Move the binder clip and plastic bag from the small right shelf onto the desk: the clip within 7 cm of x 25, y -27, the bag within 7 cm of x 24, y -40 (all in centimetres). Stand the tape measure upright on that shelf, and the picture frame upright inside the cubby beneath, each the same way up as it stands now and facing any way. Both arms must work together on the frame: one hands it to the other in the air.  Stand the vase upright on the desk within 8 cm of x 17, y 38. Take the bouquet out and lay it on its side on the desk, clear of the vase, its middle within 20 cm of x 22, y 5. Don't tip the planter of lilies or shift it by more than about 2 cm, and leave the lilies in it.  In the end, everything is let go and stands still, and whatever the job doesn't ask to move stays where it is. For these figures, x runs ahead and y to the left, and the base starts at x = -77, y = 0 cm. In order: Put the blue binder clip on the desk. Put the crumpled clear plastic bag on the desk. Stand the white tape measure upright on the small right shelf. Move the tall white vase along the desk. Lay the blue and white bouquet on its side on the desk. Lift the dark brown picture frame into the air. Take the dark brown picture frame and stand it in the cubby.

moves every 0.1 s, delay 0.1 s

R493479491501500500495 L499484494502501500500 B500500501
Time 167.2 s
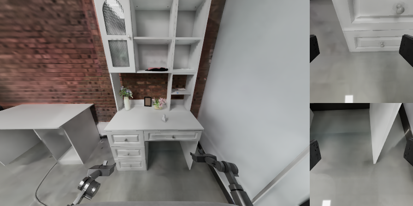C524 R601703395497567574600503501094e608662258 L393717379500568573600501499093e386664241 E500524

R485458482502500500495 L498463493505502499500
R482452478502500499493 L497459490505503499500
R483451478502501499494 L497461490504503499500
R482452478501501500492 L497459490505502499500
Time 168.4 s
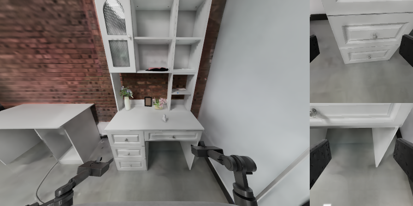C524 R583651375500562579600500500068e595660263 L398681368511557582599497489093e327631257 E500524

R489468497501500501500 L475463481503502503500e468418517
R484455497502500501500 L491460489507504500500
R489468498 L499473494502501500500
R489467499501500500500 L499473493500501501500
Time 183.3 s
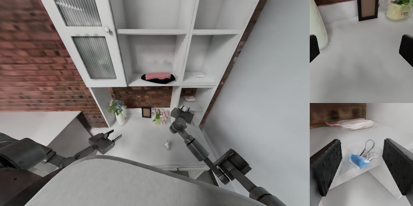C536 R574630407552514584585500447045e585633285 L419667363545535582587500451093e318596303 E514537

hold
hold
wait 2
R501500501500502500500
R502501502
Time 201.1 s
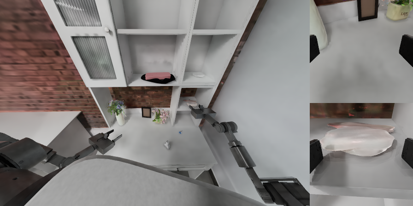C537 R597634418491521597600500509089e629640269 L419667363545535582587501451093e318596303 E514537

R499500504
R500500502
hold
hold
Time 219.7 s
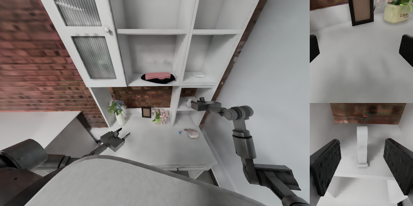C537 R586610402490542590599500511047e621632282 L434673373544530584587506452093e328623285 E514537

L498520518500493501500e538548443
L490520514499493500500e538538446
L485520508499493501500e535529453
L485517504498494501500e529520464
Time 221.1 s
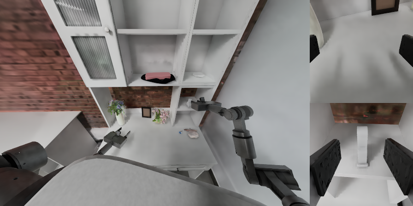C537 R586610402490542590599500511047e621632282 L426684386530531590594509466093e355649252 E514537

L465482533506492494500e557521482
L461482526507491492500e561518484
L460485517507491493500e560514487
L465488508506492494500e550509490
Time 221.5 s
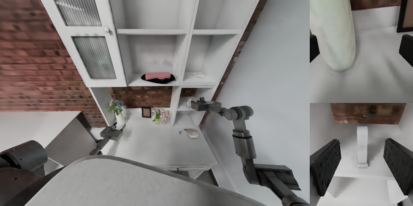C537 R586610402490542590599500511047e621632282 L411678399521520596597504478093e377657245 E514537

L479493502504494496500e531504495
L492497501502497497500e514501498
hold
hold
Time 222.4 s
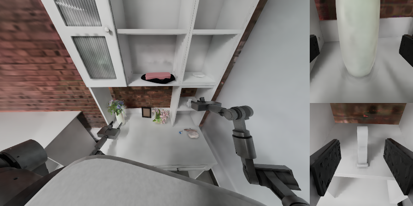C537 R586610402490542590599500511047e621632282 L404676401515515598599500485093e391660244 E514537

L501500513
L502500513
L502500512
L501501512
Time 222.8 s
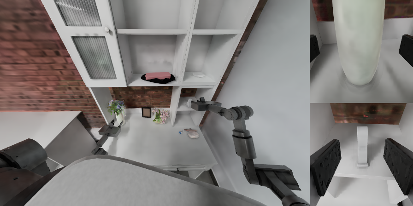C537 R586610402490542590599500511047e621632282 L404676407515514598599500485093e391660249 E514537

L501501512
L502500512
L502500512
L502501512
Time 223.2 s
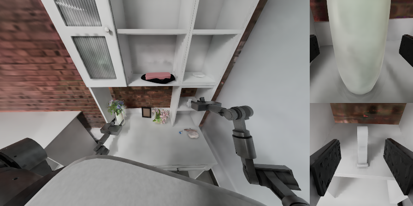C537 R586610402490542590599500511047e621632282 L405677412515515598599500485093e392661254 E514537

L502501512
L502500512
L502500512
L502500512
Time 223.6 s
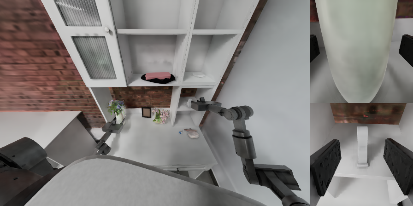C537 R586610402490542590599500511047e621632282 L406678416515515598599500485093e393661259 E514537

L502500512
L501500507500500500468
L500499502500500500468
L500499500500500500486
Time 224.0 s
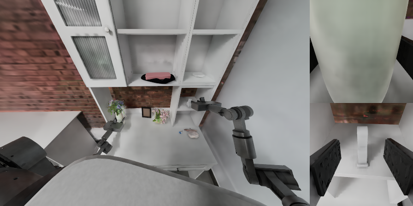C537 R586610402490542590599500511047e621632282 L406678420515515598599500485074e394662263 E514537

L500500500500500500490
L500500500500500500490
L500500500500500500490
L500494499
L500488498
L500485494
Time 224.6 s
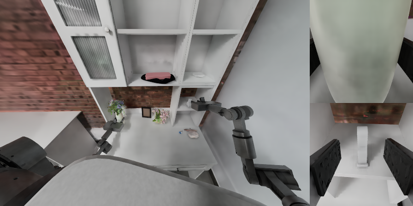C537 R586610402490542590599500511047e621632282 L406678420514515598599500485072e392661263 E514537

L500483489
L500483486
L500483485
L500490491
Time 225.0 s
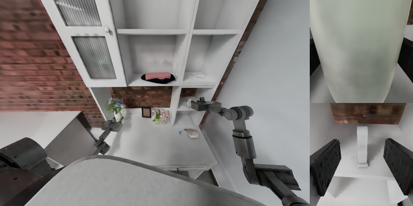C537 R586610402490542590599500511047e621632282 L406671415514515598599500485072e386660259 E514537

L500497497
hold
hold
hold
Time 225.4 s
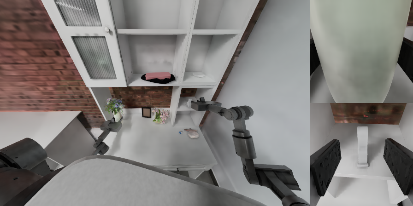C537 R586610402490542590599500511047e621632282 L406669414514515598599500485072e383660257 E514537

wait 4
L501500499500502501490e494498500
L503502496501505501490e485496498
L506505491501509502490e476493496
L509508484502514505490e466489494
L509509477502518504490e459485492
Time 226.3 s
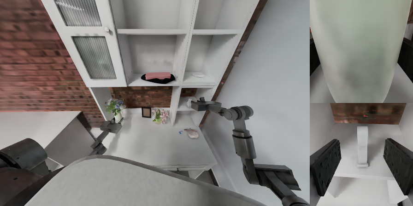C537 R586610402490542590599500511047e621632282 L408671411524514596597502475072e375658256 E514537

L509511469501521504490e451480493
L509511462500522502490e448475493
L507510456500524502490e448472496
L504507450499524501490e449468498
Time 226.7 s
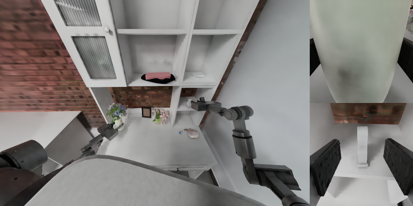C537 R586610402490542590599500511047e621632282 L412675397552514584584506447072e357649253 E514537

L500504448499524501490e451465500
L498500448498523499490e456465503
L495497450497520499490e462466504
L493494456497517499490e468469505
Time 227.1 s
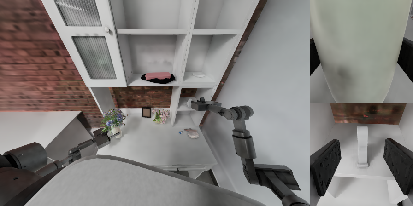C537 R586610402490542590599500511047e621632282 L413676375578516561561504421072e338636254 E514537

L492492463498515498490e474473507
L493493472498511498490e482480506
L496495484499506499490e490488503
L498497495e496494502
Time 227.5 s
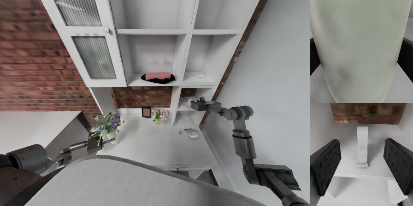C537 R586610402490542590599500511047e621632282 L410674361588516545545500411072e328627256 E514537

L499498500
hold
hold
hold
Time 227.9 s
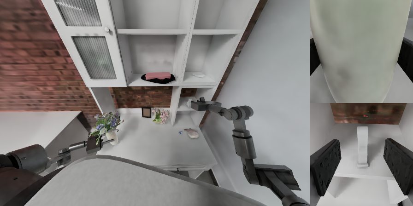C537 R586610402490542590599500511047e621632282 L410674360589516544544499410072e327626256 E514537

hold
L500503500
L500508500
L500509500
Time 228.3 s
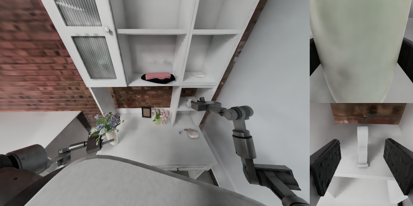C537 R586610402490542590599500511047e621632282 L410675360589515544544500410072e327626256 E514537

L500509500
L500506500
L500503500
L500501501500500500522
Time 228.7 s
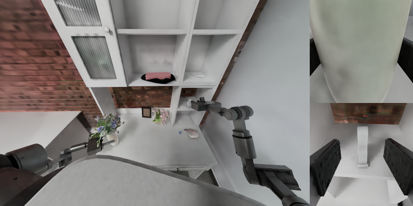C537 R586610402490542590599500511047e621632282 L410678360589515544544499410072e329628257 E514537

L500500501500500500522
L500500500500500500509
hold
hold
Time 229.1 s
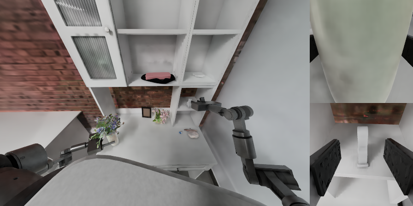C537 R586610402490542590599500511047e621632282 L410678360589515544544500410094e330629257 E514537

hold
L502492501503500494500
L505484502506500488500
L506480503506500486500
L505480504506500486500
L505480504507500486500
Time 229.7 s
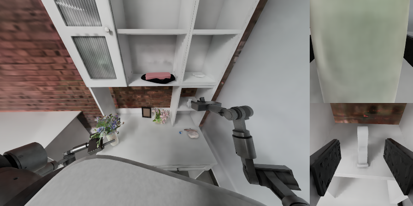C537 R586610402490542590599500511047e621632282 L412671361590497544544499410094e335635258 E514537

L506480503507500486500
L506480503507500486500
L505481503507500486500
L505481503507500486500
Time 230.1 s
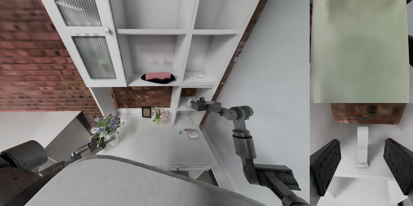C537 R586610402490542590599500511047e621632281 L414663362587474542544500410094e344642262 E514537

L505480503507500486500
L504488502504500492500
L502496501
hold
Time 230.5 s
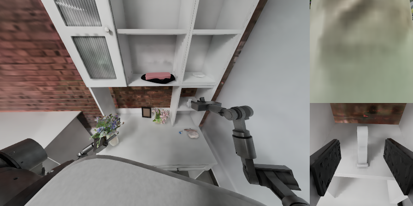C537 R586610402490542590599500511047e621632281 L416657363582458540544500410094e351647267 E514537

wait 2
L500489500
L500477500
L499473500
L499473499
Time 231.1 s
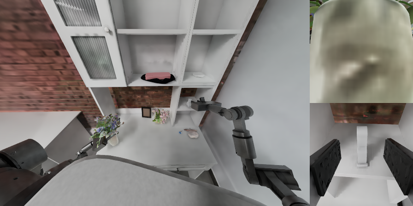C537 R586610402490542590599500511047e621632282 L416651363582458540544500410094e349646264 E514537

L500473499
L500473500
L500485500500500500460
L499496500500500500460
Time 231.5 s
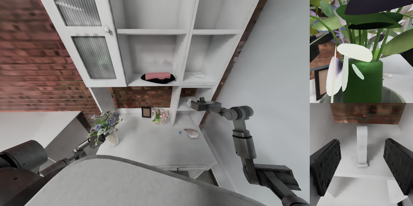C537 R586610402490542590599500511047e621632282 L416640363582458540544500410084e345643260 E514537

L500500500500500500460
L500500500500500500460
L500499500500500500463
L500499500500500500480
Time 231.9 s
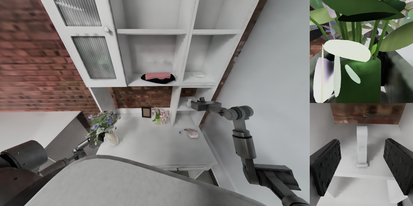C537 R586610402490542590599500511047e621632281 L416639363582458540544501410022e345642260 E514537

L500500500500500500492
L500500500500500500492
L500499500500500500492
L500484500498500503490
L501469500497500506490
L500463500497500507490
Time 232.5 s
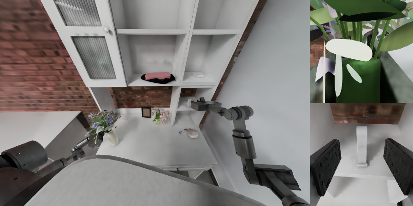C537 R586610402490542590599500511047e621632281 L416635364583461541544500410016e342640258 E514537

L500462500497500506490
L500460499498500504490
L500457499
L500454500
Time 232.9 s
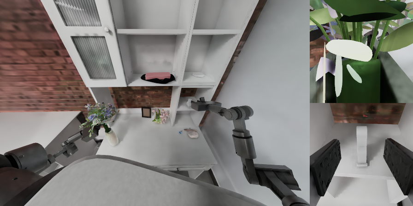C537 R586610402490542590599500511047e621632282 L416618364585469542544500410016e332631255 E514537

L500453500
L507456499499502503490
L514460499499504504490
L527468498499508506490e482476528
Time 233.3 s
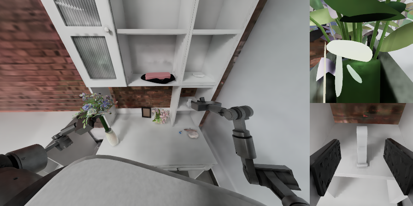C537 R586610402490542590599500511047e621632282 L418599364587471541542500409016e325622257 E514537

L537475497497511509490e481471541
L540475497497512510490
L542475497498513510490
L524485498499508505490
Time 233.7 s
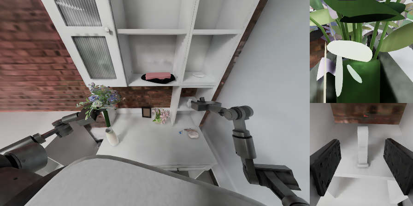C537 R586610402490542590599500511047e621632281 L433588363595484527527499404016e318610272 E514537

L506495499
hold
hold
hold
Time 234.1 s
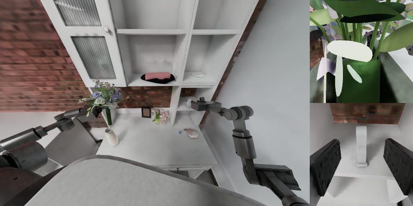C537 R586610402490542590599500511047e621632281 L437585362596486523523500403016e316604280 E514537

hold
L501503501e501501501
L503510502499500502490e503506503
L507521504498501504490e507512507
L512530506498503506490e511517512
L518537507497504507490e515521517
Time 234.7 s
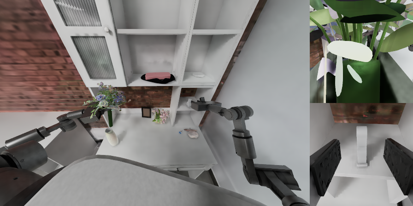C537 R586610402490542590599500511047e621632281 L439592364597491522522498402016e318608282 E514537

L523542507497504508490e518523520
L527546506496504509490e521523522
L531546505496505510490e522521526
L532544505497506510490e523518528
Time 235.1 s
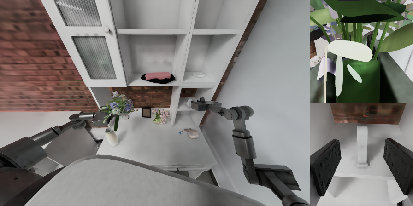C537 R586611402490542590599500511047e621632281 L449612366599505515516493401016e325617290 E514537

L530540504497505510490e523514527
L526533502498504509490e519510523
L520525502499503507490e515507518
L513513502500502504490e510504512
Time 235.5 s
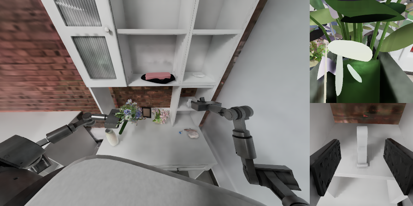C537 R586611402490542590599500511047e621632281 L461628367598520508510491401016e334623300 E514537

L505504501e504501505
hold
hold
hold
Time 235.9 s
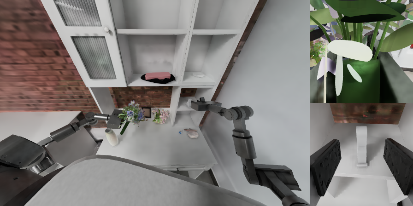C537 R586611402490542590599500511047e621632281 L463631367597522507509491401016e336624303 E514537

hold
L502503500499500501490e502500502
L507513500498501503490e506502507
L514525499498503506490e512504513
L521535499498504509490e518506519
L525544498498504512490e523507523
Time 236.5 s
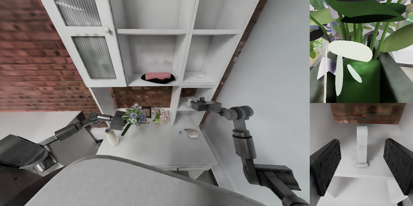C537 R586611402490542590599500511047e621632281 L468639367596529503507489401016e340625307 E514537

L528550498499505515490e528506527
L529553499500506517490e532503532
L528554501501505518490e534500534
L524552503502505519490e535497533
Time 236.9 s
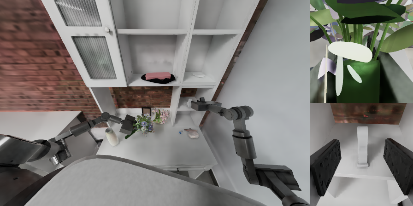C537 R586611402490542590599500511047e621632281 L479662366586550496502487401016e352627318 E514537

L520547506504505519490e536495533
L516541511506504519490e534492531
L511533513507503517490e531490527
L507524515507502514490e525490522
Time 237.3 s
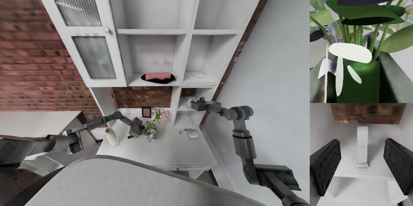C537 R586611402490542590599500511047e621632281 L486682369569573494499493400016e365625331 E514537

L505517513506501510490e519492516
L503509508504501506490e511495509
L501502503e504498503
hold
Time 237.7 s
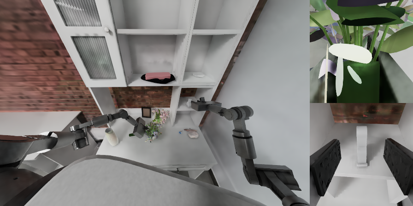C537 R586611402490542590599500511047e621632281 L488688373559581499498500400016e373623337 E514537

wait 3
L500501500
L500502500
L500503500
L500503500
L500503500
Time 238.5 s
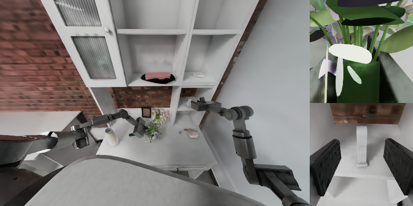C537 R586611402490542590599500511047e621632281 L488689373558581499498500400016e373623337 E514537

L501502500
L500502500
L500503500
L500503500e501505496
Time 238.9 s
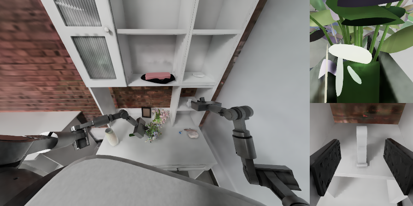C537 R586611402490542590599500511047e621632281 L488690373558581499498500400016e373623337 E514537

L500503500e501505496
L500503500
L500502500
L500502500
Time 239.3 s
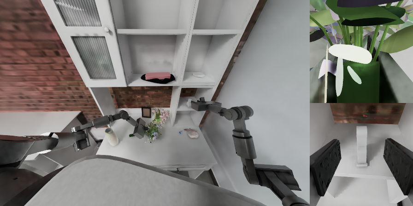C537 R586611402490542590599500511047e621632281 L488691373558581499498500400016e374625336 E514537

L500503500
L500503500
L500503500
L500503500
